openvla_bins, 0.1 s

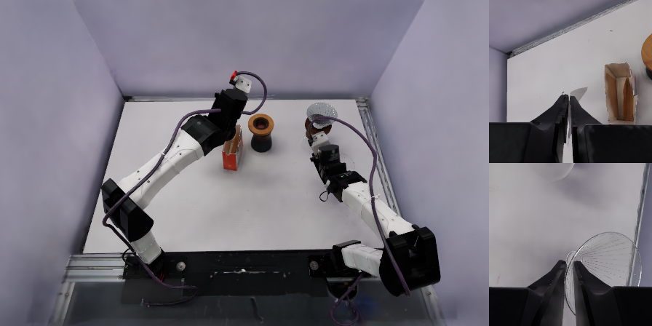R 300 11 962, 17 -33 93, 88 -38 -29, 7. L -78 -162 839, -7 -58 81, 89 33 31, 1. Camera 953, 0 -51 -86

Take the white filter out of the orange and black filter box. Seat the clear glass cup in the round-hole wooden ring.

121 127 125 128 126 127 0 127 129 126 130 128 135 0
